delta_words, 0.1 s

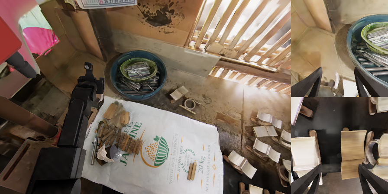R 507 598 -121, 14 99 6, 94 -11 -32, 65. L -240 511 394, -6 52 85, 99 13 -1, 57. Base. Camera 726, 1 87 50, 100 -1 0

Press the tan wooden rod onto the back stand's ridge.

R left 26 down 1 away 12 tipaway 1 close 8 L right 0 tipaway 0 open 1
